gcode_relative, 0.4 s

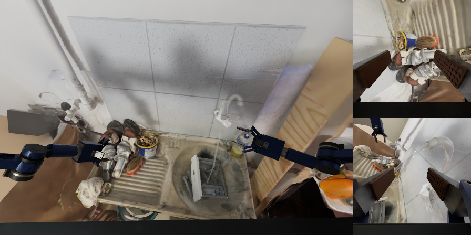R 454 -276 356, 55 83 -10, 69 -38 62, 61. L 461 332 218, 48 -38 -79, -71 37 -60, 75. Base. Camera 21 -2 905, 71 -1 -71, -1 -100 0

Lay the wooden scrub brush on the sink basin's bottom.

T1 G91 G1 X45.9 Y-41.3 Z-45.4 A18.1 B18.2 C-12.8 S60.0
T2 G91 G1 X29.4 Y-21.0 Z-74.3 A-6.5 B13.1 C29.4 S75.4
